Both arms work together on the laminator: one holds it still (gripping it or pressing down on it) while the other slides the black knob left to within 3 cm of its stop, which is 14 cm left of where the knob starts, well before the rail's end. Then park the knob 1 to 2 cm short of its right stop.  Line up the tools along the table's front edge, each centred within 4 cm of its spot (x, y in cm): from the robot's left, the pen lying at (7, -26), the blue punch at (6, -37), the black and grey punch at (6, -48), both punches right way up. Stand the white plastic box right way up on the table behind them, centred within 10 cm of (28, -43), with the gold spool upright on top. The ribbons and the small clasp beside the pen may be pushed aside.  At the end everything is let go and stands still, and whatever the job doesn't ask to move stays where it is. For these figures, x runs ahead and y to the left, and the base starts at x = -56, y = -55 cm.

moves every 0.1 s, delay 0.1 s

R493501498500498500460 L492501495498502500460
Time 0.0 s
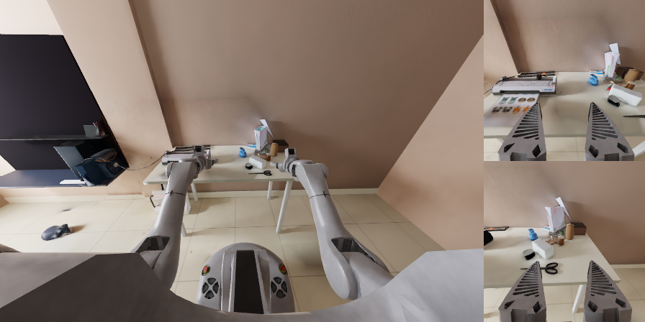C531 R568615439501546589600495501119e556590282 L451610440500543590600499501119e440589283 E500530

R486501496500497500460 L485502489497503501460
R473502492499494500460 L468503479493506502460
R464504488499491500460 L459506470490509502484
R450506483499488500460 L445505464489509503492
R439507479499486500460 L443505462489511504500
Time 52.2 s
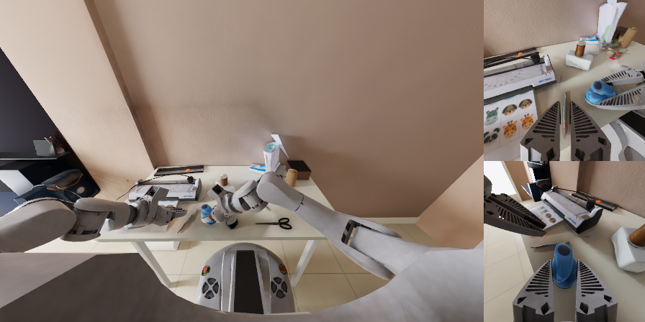C531 R459640357441573535550499586062e572590285 L433632355526573563593500462024e378540230 E500530

R503514504
R502505504
R501502502
hold
hold
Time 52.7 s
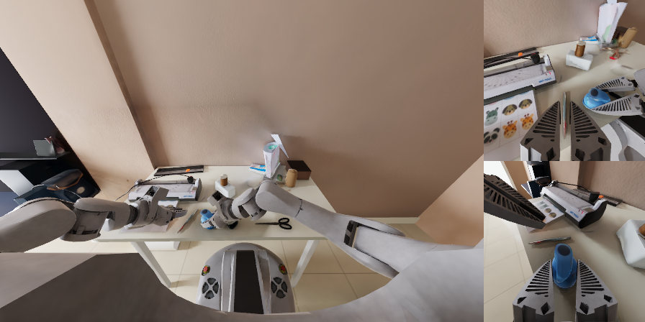C531 R458648356441573535551500586062e575590285 L433632355526573563593500462024e378540230 E500530

hold
R500499501500500500528
R500499501500500500528
R500500501500500500526
R500500500500500500505
hold
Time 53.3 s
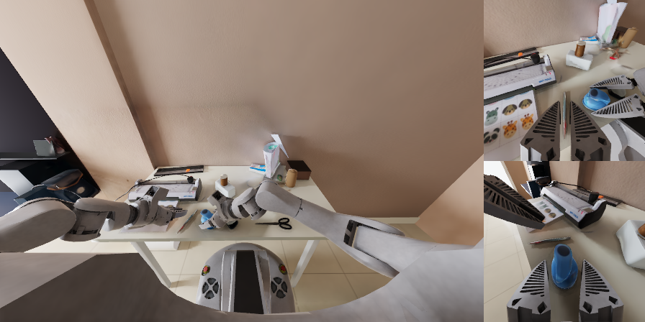C531 R458647356441573535551499586087e575590285 L433632355526573563593500462024e378540230 E500530

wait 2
R505488497
R510475494
R516461489
R520453484
R517462485e509493509
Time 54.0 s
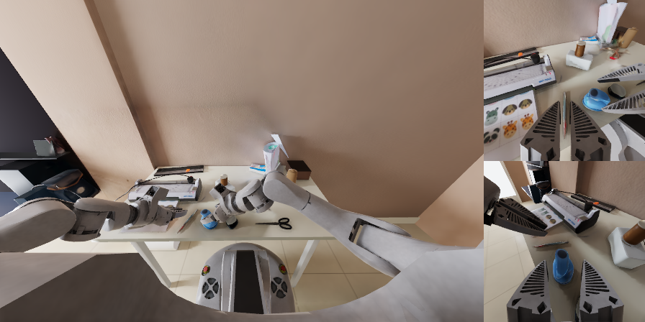C531 R463634355441573536551499586088e576589286 L433632355526573563593500462024e378540230 E500530

R511475487e511491511
R509486500
R503494502
hold
hold
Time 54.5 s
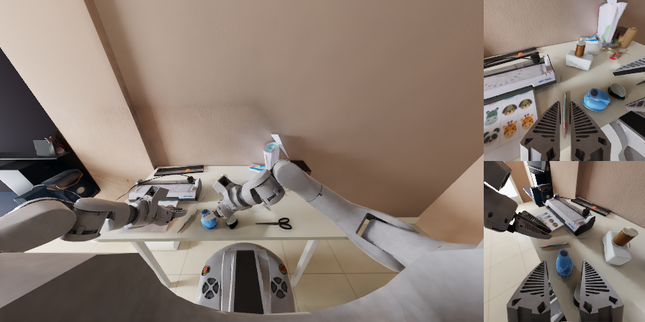C531 R466626351441573535551499586088e578587288 L433632355526573563593500462024e378540230 E500530

hold
hold
hold
hold
hold
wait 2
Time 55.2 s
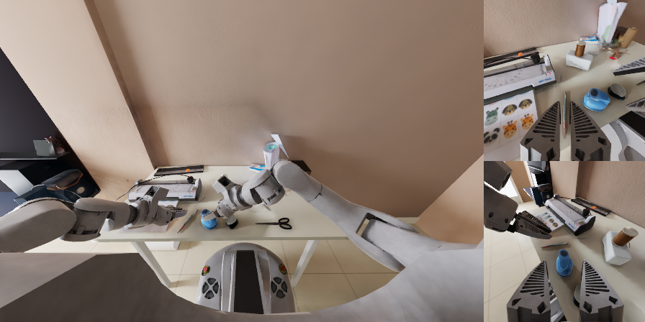C531 R466625351441573535551499586088e578587288 L433632355526573563593500462024e378540230 E500530

hold
hold
hold
hold
hold
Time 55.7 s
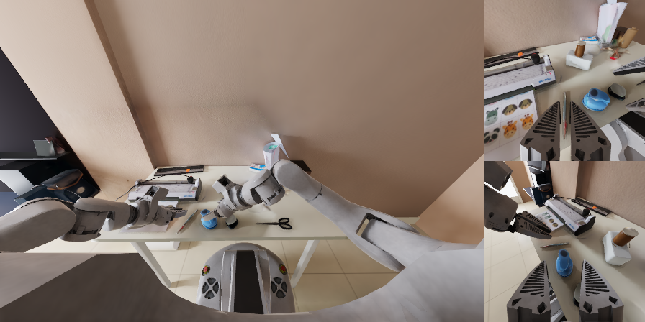C531 R466625351441573535551499586088e578587288 L433632355526573563593500462024e378540230 E500530

done
